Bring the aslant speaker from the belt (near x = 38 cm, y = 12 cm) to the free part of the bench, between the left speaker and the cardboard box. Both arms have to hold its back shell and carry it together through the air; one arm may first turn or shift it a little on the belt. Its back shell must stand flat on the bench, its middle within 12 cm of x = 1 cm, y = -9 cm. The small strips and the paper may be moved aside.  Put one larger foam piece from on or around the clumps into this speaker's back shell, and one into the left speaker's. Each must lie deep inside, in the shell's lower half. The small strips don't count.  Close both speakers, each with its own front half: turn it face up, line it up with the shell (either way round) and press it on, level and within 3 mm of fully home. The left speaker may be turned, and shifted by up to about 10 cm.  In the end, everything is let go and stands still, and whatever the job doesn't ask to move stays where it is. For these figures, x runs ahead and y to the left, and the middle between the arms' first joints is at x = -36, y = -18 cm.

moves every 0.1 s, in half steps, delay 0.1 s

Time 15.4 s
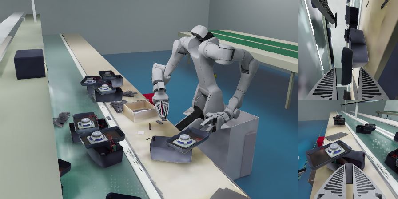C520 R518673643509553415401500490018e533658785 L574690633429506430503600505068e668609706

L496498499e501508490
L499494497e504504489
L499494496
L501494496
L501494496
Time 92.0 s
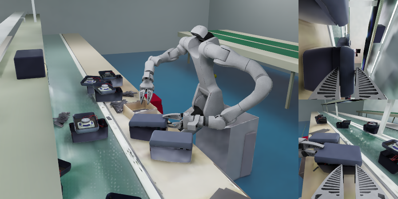C520 R491674702489553416401501514041e550629840 L518687662402504521496400501047e654615628

R497490437490500505514 L514504496
R491486435487500506500 L516504497
R496486428487498506500 L518506498
R494486434488500504500 L518506498
R489484435488502504500 L522504497
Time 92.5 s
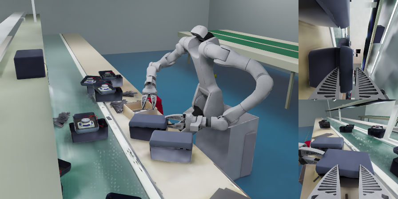C520 R495675686491546412401502511059e546637833 L522688660402504520496400502047e655614628

R496492435489500502500 L529502496
R496492439489500502500 L529500497
R492492463493502502500 L519502500
R492490468493502502500 L519500500
R496498469 L522498497
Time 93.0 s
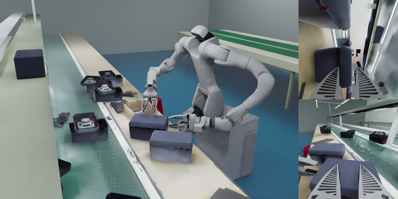C520 R496675672491539408401501511059e545646823 L527688659402504520496400502047e657611629

R496496469495500502500 L522498497
R494496476 L519500500
R494496481496500501500e507516481 L515500501e510494508
R497498484e510514484 L513500500e510496508
R498500487496502499500 L511498500
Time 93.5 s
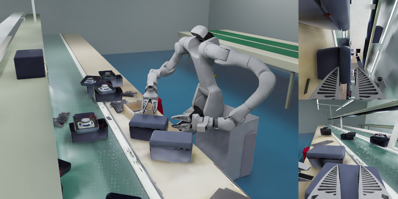C520 R496674666491536407401500510059e545650819 L531688658402504521496400502047e658609629

R500502489 L509498499
R498500489 L509498499
R498500489497500501500 L508498501
R494502492 L508500501
R496498494 L504500501
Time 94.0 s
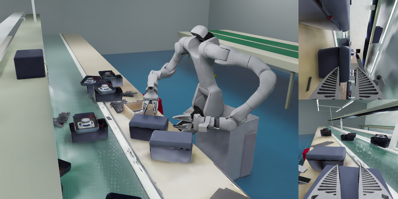C520 R497675664491535407401501510059e546651816 L533688658402504520496400502047e659608629

R496496499
hold
hold
hold
hold
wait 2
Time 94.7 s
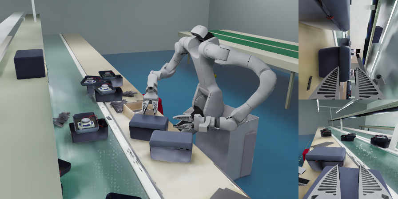C520 R497674663491534406401501510059e546652816 L534688658402504521496400502047e659608629

R494514500
R490528499
R494536500497500501500
R494532498
R500526500
R502518501
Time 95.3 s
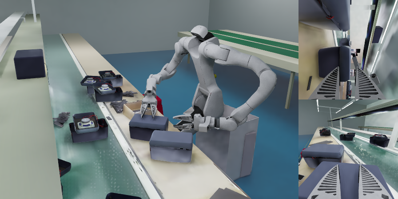C520 R494681663490533406401500511059e547652816 L534688658402504521496400502047e659608629

R504518499
R506520500
R506516502
R508514503
R507490505
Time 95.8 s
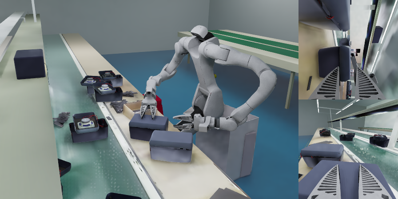C520 R494682663490531406401500511059e548652816 L534688658402504521496400502047e659608629

R507464505
R506442530
R508440554
R517450572e522458563
R521456578e530452566
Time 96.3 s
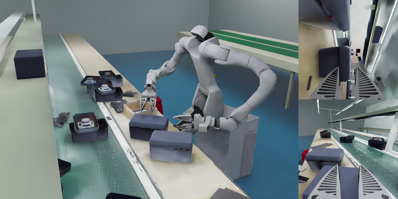C520 R493669671489531406401499511059e547648822 L534688658402504521496400502047e659608629

R526484547
R522508514
R511504500
R505498498
R504498499
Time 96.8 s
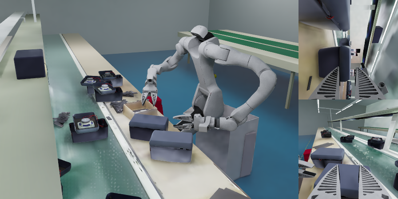C520 R495666679490533406401500511059e550642829 L534688658402504521496400502047e659608629

R505498498
R505498498
hold
hold
hold
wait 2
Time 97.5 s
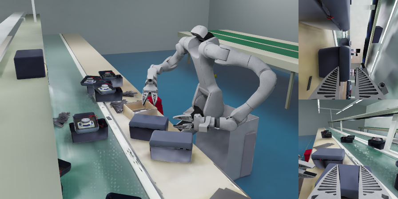C520 R496666679490533406401500510059e550642829 L534688658402504521496400502047e659608629

hold
hold
hold
hold
hold
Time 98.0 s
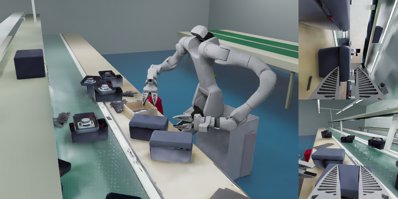C520 R496666679490533406401500510059e550642829 L534688658402504521496400502047e659608629

hold
hold
hold
hold
hold
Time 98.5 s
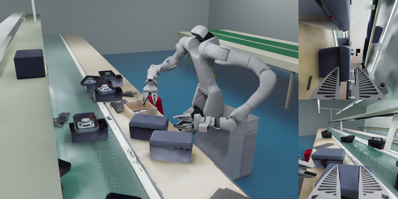C520 R496666679490533406401500510059e550642829 L534688658402504521496400502047e659608629

done
